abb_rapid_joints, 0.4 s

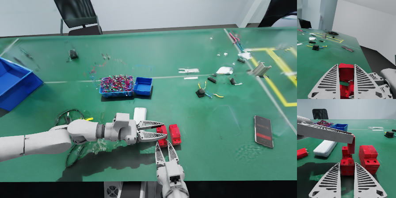R joints -126 -39 -11 -145 35 -29 -32, 423 -149 31, 85 15 -50, 18 -98 0, 41. L joints 8 43 122 -93 -83 -22 -27, 469 -140 106, 11 -97 -23, -95 -18 26, 45. Camera 305 -114 630, 53 6 -85, 5 -100 -5
T_ROB_R: MoveAbsJ [-125.6,-39.4,-11.5,-145.2,34.8,-29.3,-31.6], vmax, fine, tool0;
T_ROB_R: g_MoveTo 41.0;
T_ROB_L: MoveAbsJ [8.3,43.4,122.5,-93.1,-83.0,-21.8,-27.3], vmax, fine, tool0;
T_ROB_L: g_MoveTo 44.8;

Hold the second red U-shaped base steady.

T_ROB_R: MoveAbsJ [-125.6,-39.4,-11.5,-145.1,34.7,-29.1,-31.6], vmax, fine, tool0;
T_ROB_R: g_MoveTo 0.0;
T_ROB_L: MoveAbsJ [8.8,43.3,122.5,-92.9,-83.1,-22.0,-27.1], vmax, fine, tool0;
T_ROB_L: g_MoveTo 34.5;
